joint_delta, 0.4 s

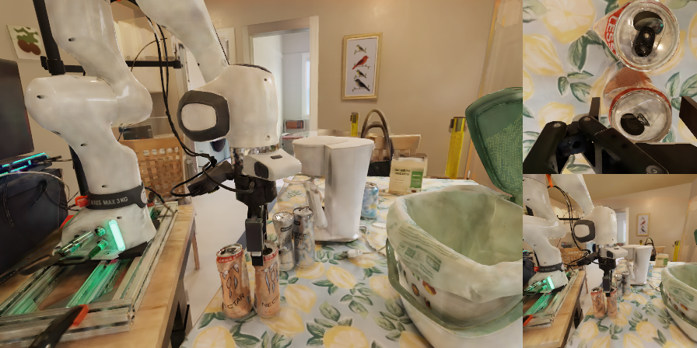R joints -30 1 0 -162 -2 164 -13, 319 -177 141, 0 0 -100, 23 97 0, 76. Camera 276 -625 426, 11 96 -27, 99 -13 -5

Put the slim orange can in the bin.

R500524499517495503504483
